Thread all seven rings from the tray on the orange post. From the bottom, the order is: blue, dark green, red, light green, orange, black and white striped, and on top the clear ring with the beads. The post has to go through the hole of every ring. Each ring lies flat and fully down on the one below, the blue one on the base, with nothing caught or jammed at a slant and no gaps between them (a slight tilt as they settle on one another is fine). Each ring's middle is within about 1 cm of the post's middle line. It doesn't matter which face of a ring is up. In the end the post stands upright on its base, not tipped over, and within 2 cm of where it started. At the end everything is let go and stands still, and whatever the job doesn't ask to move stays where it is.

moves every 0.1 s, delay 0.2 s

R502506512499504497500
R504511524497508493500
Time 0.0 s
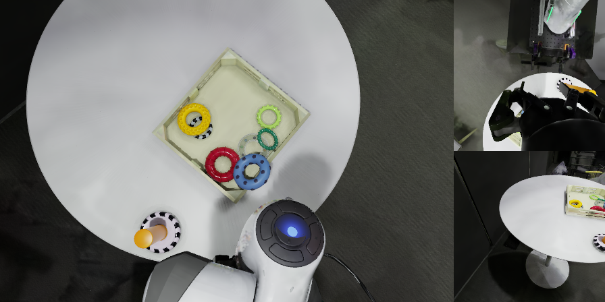C583 R512674215497595469400496498088e480564132

R508521542496515488500
R511528557494519484500
R514539571493523480500
R517547580492526477500
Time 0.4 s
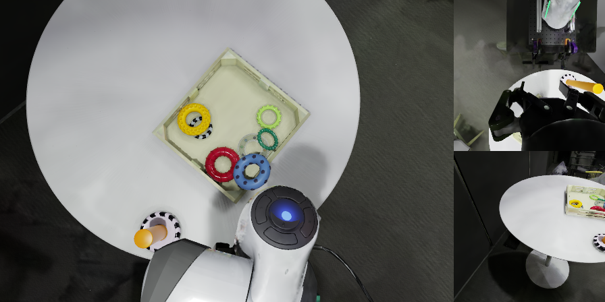C583 R513678222500595468401503510088e480566140

R518554584492527474500
R519558586493528473500
R519561583494528472500
R518561579495528472500
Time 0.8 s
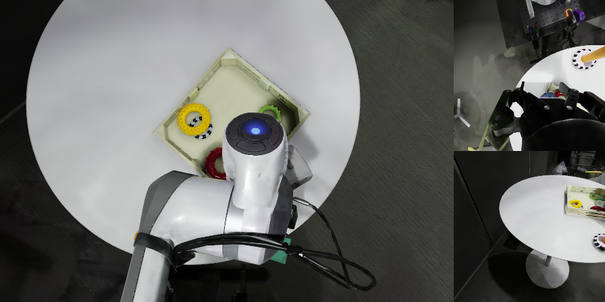C583 R516692243512591461410526535088e481575165

R518556568495525474500
R517549561496522475500
R516539549497518478500
R514530541497515481500
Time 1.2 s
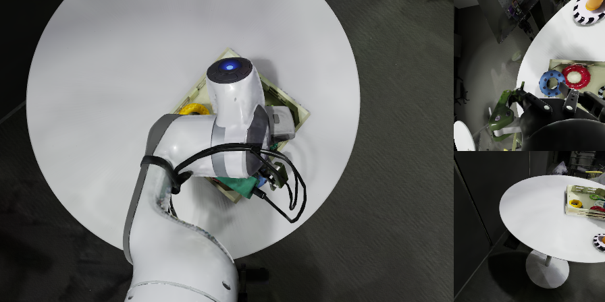C583 R519711263522586455431547555088e481593189

R510516527497510487500
R508505517498506492500
R506498509498503495500
R504494504498502496500
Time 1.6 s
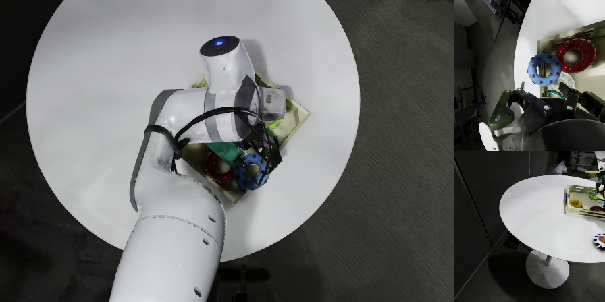C583 R522720272528583451444555561088e479607200

R503493501498502497500
R502495499498502497500
R502497499498501498500
hold
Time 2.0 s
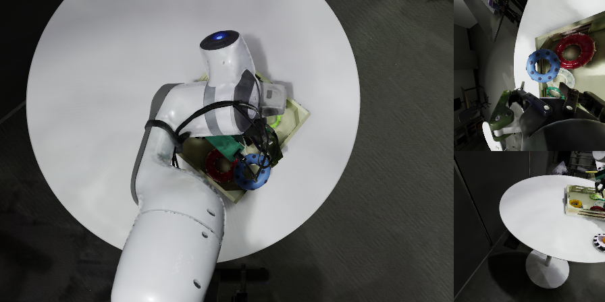C583 R522718273529582450446557562088e479610201

hold
hold
hold
hold
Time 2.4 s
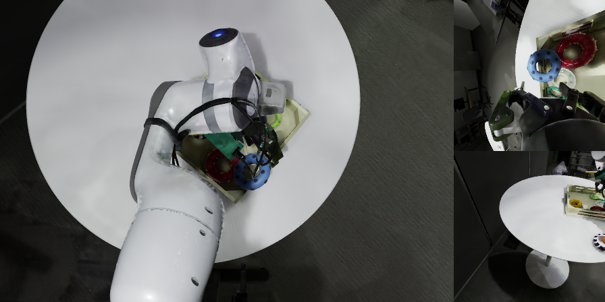C583 R523718273530581449447558561088e479611202

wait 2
R500508496500500502500
R501515493500501503500
R501516493500501503500
R502519492501501504500
R501520493501501505500
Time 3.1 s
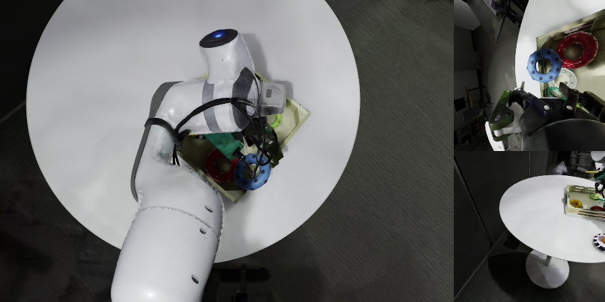C583 R523720272530580448447559561088e479612202

R500518495502501505500
R499518497503500505500
R498517498503500505500
R497515498503500505500
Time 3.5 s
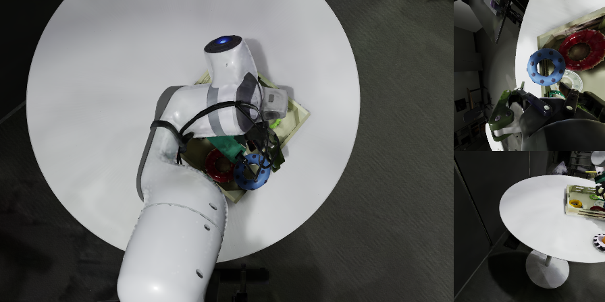C583 R525724270529579447447560560088e480613203

R495513497503500505500
R494512496504500505500
R492510495504500505500
R490509494503500505500
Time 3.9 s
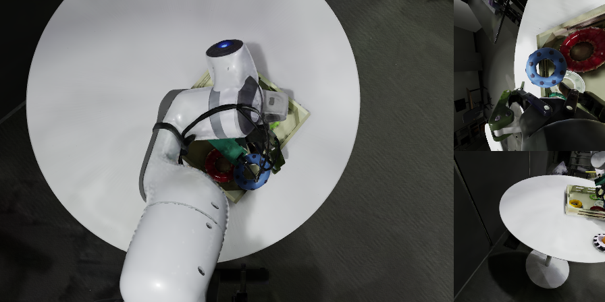C583 R525726269529580447447560560088e480613203

R490506495503501505500
R490504496503501505500
R490503498504500505500
R491502498504500504500
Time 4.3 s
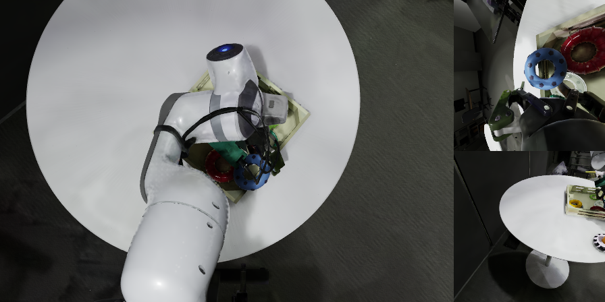C583 R525727268529580447447560560088e480613203

R491502498504500504500
R491501498503500504500
R492500496502501504500
R494500495501501503500
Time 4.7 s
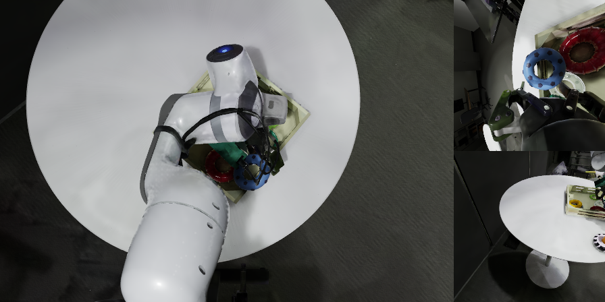C583 R523728269528581449446557561088e480612202

R498501496
R500502497
R501503499
R501503500
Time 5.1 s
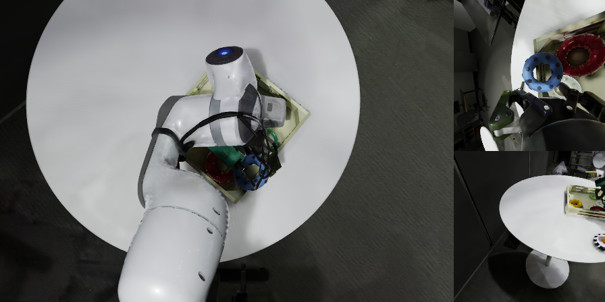C583 R522727268526582449445556562088e480610201

R501502501
R501501501
R501501501
R501501502
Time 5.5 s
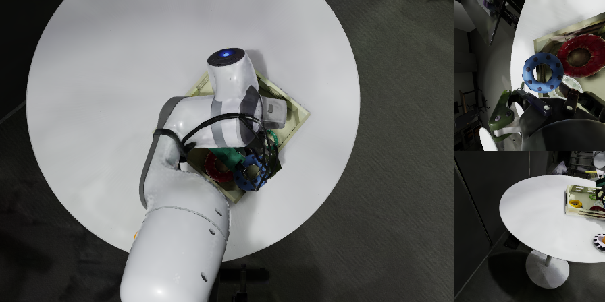C583 R522728267525582449445556562088e480610201

R501501502
R501501502
R501501502
R501501502
R501501502
R501501502500499500460
R501501502500499500460
R501501501500499500460
hold
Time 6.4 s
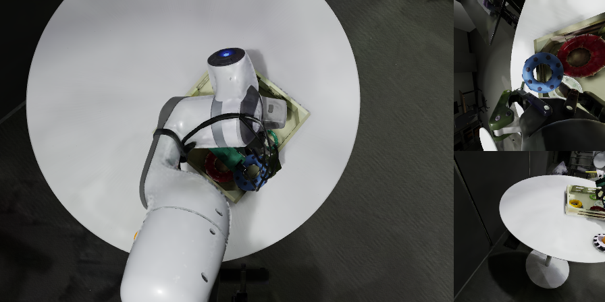C583 R522728268525582449444555562087e480610201

R500491500
R498481499500500500460
R494464497500496503460
R490447493500493506460
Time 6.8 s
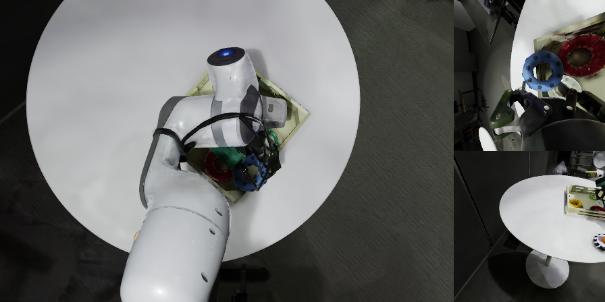C583 R522727268525583450444555562083e480609201

R479430485500487510490
R469420476500482514490
R455420465500478516490
R445423456500476517490
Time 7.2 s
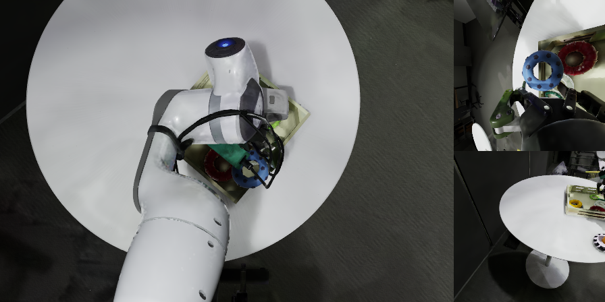C583 R518711270523586455430547554082e479599194

R436434447500474517490
R431443442500474517490
R427453439501473516490
R426460439502473516490
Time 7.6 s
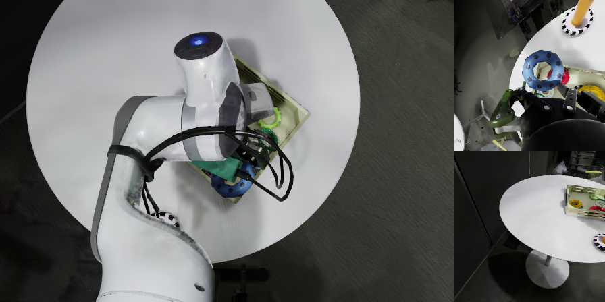C583 R500692262518590461412532534082e477583179

R426469440504472515490
R426476442505472515490
R431491444506474514490
R436503447506475513490
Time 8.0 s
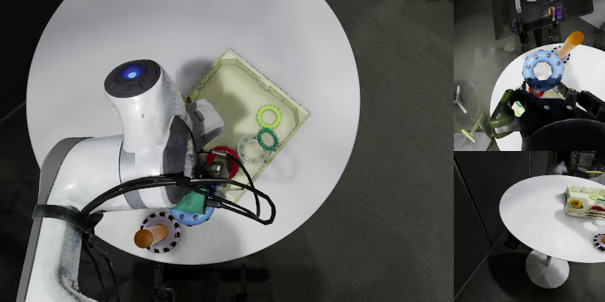C583 R479683252514593467402518510082e474573164

R448515453506478510490
R458521459505481508490
R471521468504486506490
R480518474503490505490
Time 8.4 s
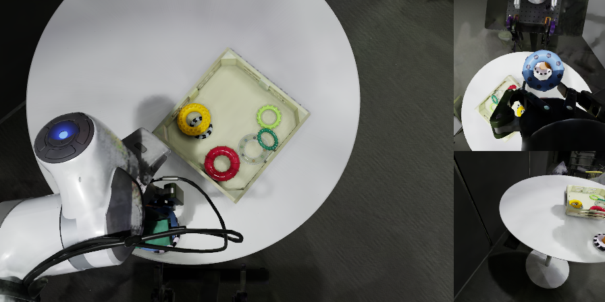C583 R460685241510596474401507487082e472568152

R490510482503494504490
R496503486502497503490
R499498489
R500496490
